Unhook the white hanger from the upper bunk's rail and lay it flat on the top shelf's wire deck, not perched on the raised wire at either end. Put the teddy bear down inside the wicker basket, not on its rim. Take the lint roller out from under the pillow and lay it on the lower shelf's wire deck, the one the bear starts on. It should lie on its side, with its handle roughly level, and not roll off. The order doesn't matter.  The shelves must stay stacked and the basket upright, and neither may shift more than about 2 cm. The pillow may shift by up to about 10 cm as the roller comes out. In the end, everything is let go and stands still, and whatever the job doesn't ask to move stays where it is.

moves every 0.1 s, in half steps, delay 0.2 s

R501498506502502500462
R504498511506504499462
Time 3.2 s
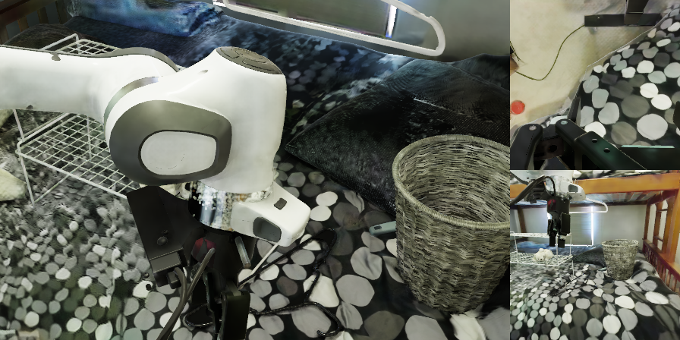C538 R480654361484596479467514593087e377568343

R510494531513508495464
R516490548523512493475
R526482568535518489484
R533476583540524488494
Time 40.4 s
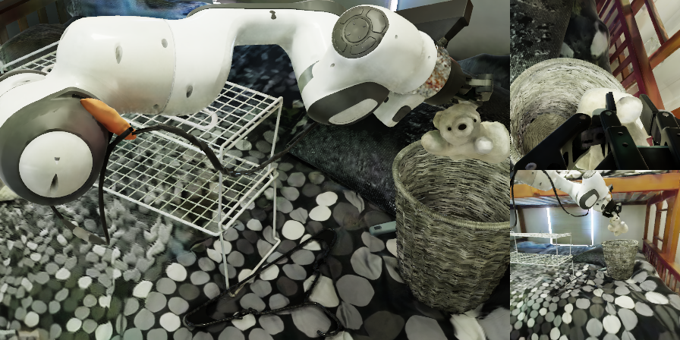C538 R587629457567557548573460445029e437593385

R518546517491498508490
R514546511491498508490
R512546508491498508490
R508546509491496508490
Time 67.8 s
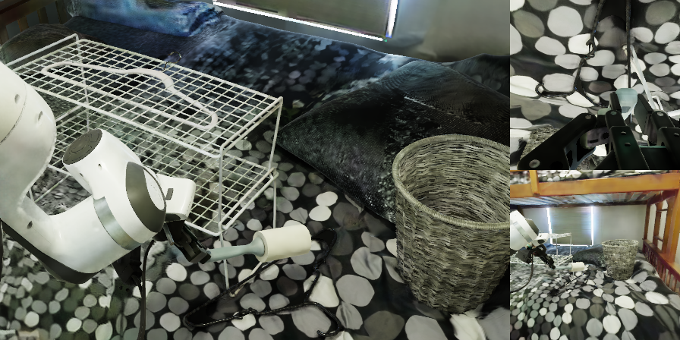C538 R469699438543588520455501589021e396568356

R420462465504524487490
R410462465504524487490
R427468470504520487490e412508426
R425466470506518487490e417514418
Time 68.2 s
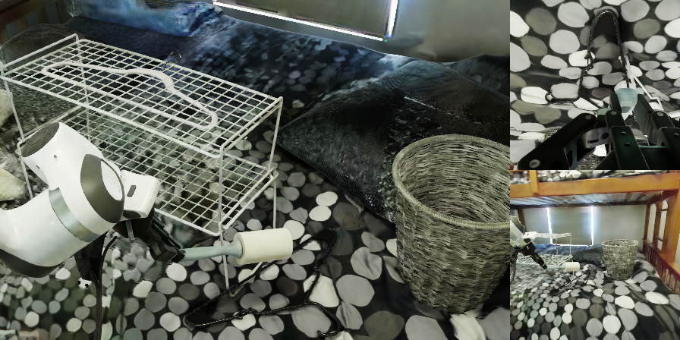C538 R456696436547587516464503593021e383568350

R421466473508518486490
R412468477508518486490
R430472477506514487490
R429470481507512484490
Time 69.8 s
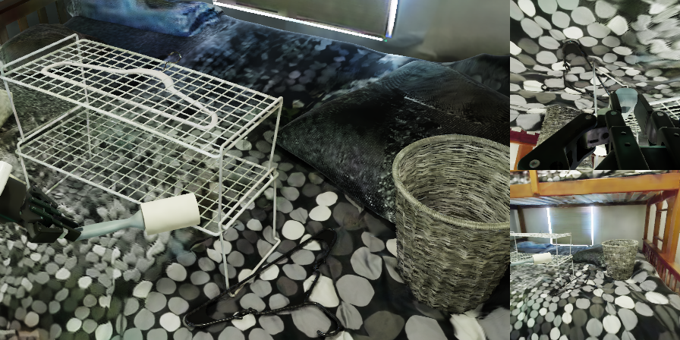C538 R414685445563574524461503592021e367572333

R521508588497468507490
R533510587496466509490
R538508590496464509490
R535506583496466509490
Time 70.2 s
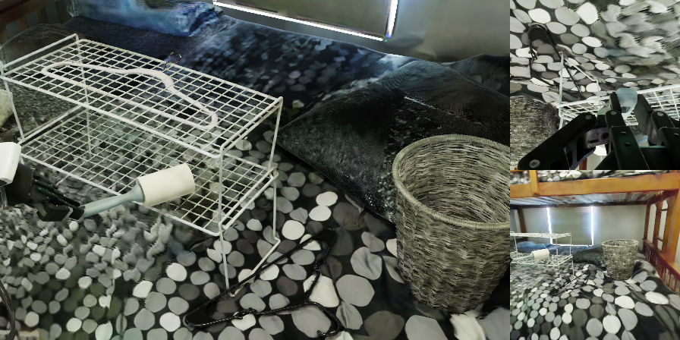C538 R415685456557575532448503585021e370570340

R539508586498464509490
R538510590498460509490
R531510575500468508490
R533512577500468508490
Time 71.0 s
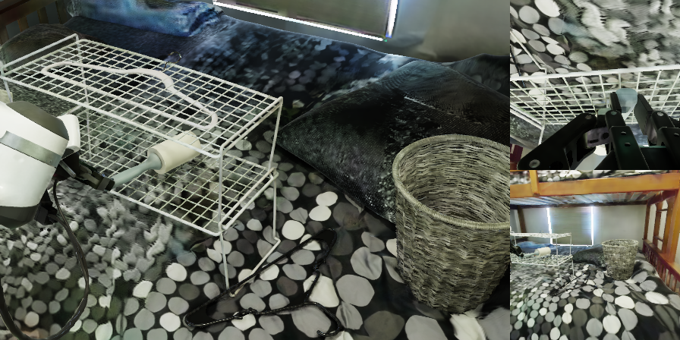C538 R426687478539579547423501563021e389568360

R520520549501484504490
R518522541503488504490
R517522533503490504490
R513520526503494504490
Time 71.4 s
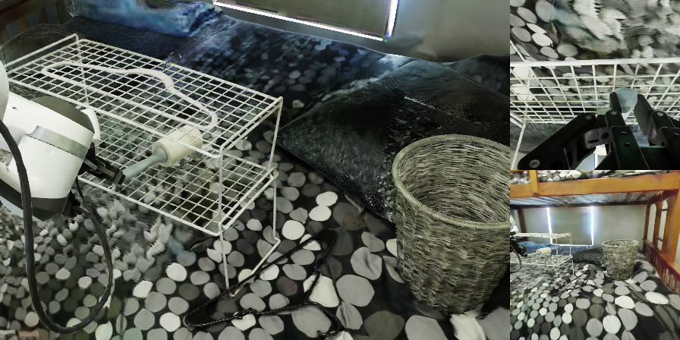C538 R428690484536579549418502558021e398570366

R511518522503496506490
R510512518
R511512516
R511512514
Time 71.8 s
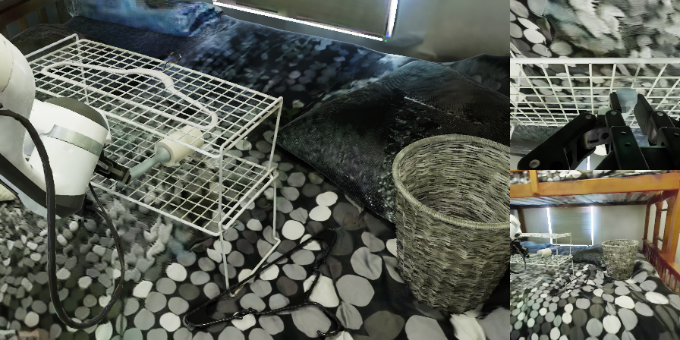C538 R430693487534580550417501556021e403571370

R511512512
R510510508
R509508504
R508506500
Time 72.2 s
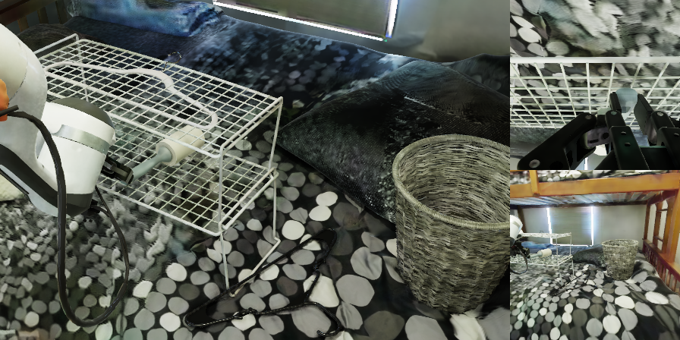C538 R430694489533580551416500555021e405572371

R508504498
R507504496
R506504497
R504502499
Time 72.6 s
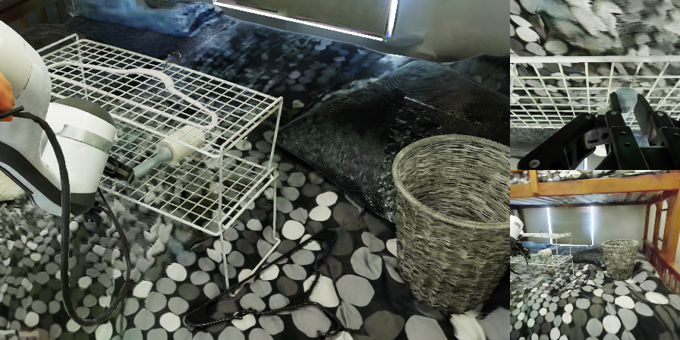C538 R431694489533580551417499555021e406572372

hold
hold
R496500501
R496500501
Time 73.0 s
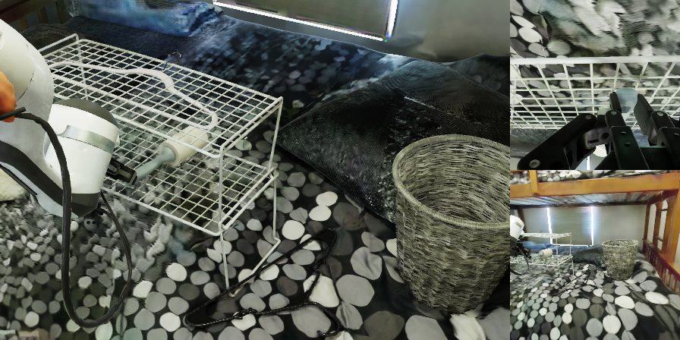C538 R432694489533579551417499556021e406572372

R496500501
R496500501
R496500501
R496500501
R496500501
R498500500500500500529
R498498500500500500529
R500498500500500500529
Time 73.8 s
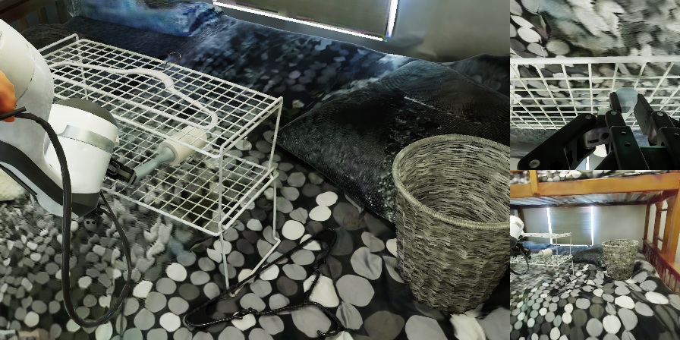C538 R431694489533579551417499556021e406573372

R500498500500500500520
R499490494500500500511
R496482491
R488458478
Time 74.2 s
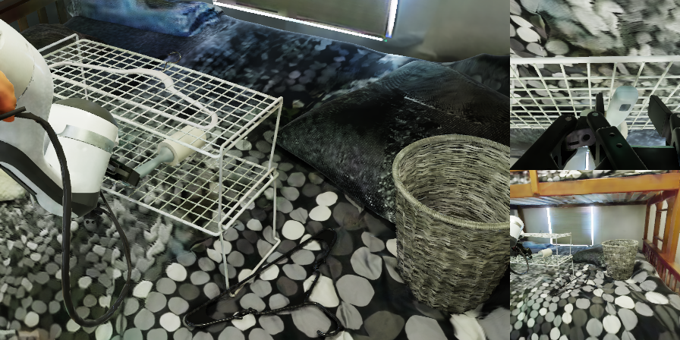C538 R431694489533579551417499555050e406572372

R483434465
R477408447499502496538
R476392431498502492538
R477392423498502490536
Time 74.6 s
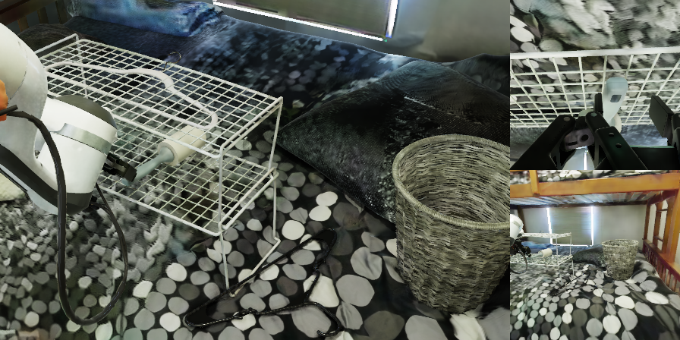C538 R428689489530580552417495555052e401571368

R478396419498500488526
R481412422498500490517
R488430427496500491508
R493454434495502493500
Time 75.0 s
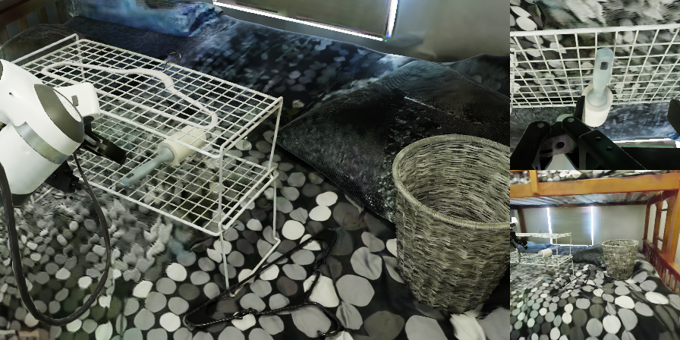C538 R424672485531579553417495555088e388568355

R497470444493502495500
R501490453491502496500
R503502463491502496500
R504508469491502498500
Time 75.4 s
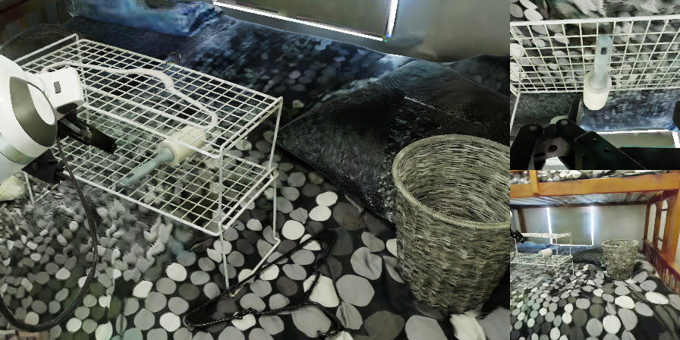C538 R422665480532578554417496555088e383567345

R504512471491502498500
R505510473491500498500
R505510473491500498500
R504506477493500497500
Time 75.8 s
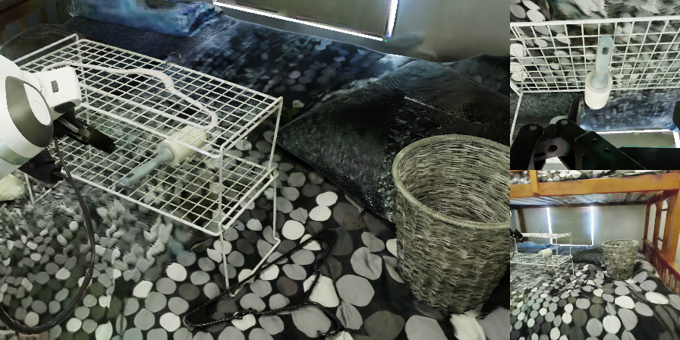C538 R422665479532578553417497556088e382567343

R503502483
R502500491
hold
hold
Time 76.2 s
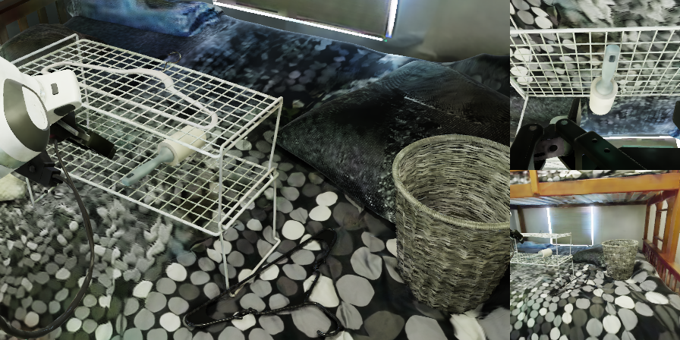C538 R423666476533579551417499556088e382568342

hold
hold
hold
hold
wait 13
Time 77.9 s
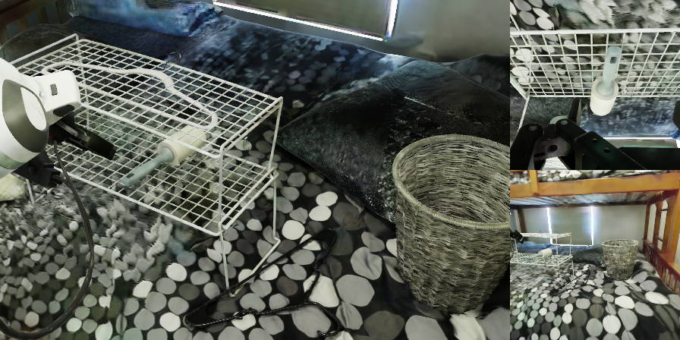C538 R423666476533579551417499556088e382568342

hold
hold
hold
hold
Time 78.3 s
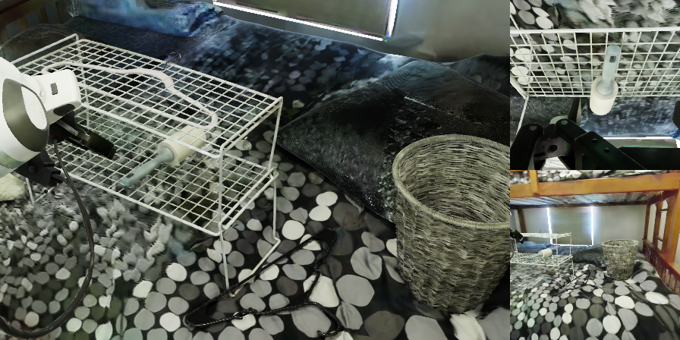C538 R423666476533579551417499556088e382568342

done
